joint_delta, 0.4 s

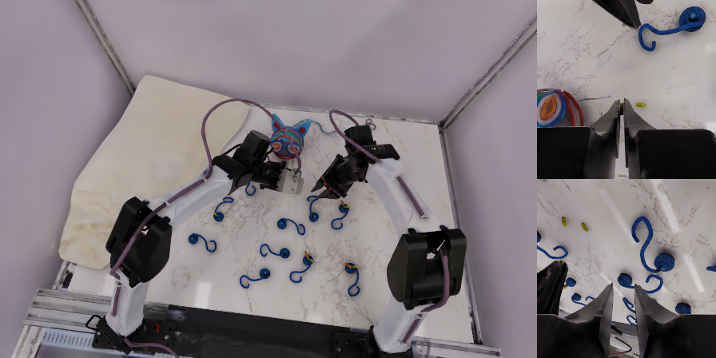R joints 9 116 95 -55 -16 47, 398 -161 100, 18 33 -93, -54 -76 -37, 22. L joints -34 127 99 -21 37 66, 429 -71 93, 11 -80 -59, -89 19 -42, 3. Camera 54 -30 864, 44 2 -90, 6 -100 1

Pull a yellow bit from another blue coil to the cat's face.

R512449405682484438499 L521553424720457467497
